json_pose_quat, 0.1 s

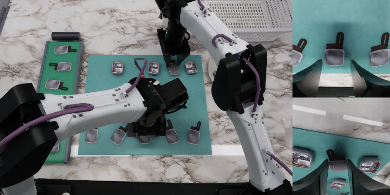R 438 -84 26, 8 4 -100, 24 -97 -2, 34. L 187 1 25, 16 2 -99, 4 -100 -1, 52. Camera 7 3 704, 40 0 -92, 2 -100 1
{"right": {"position": [0.438, -0.084, 0.026], "rotation": [0.013, -0.992, -0.123, -0.041], "gripper": 0.034}, "left": {"position": [0.187, 0.001, 0.025], "rotation": [0.009, -0.997, -0.021, -0.080], "gripper": 0.052}}

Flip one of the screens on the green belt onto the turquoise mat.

{"right": {"position": [0.441, -0.084, 0.025], "rotation": [0.020, -0.990, -0.127, -0.055], "gripper": 0.023}, "left": {"position": [0.187, 0.004, 0.019], "rotation": [0.010, -0.997, -0.020, -0.078]}}
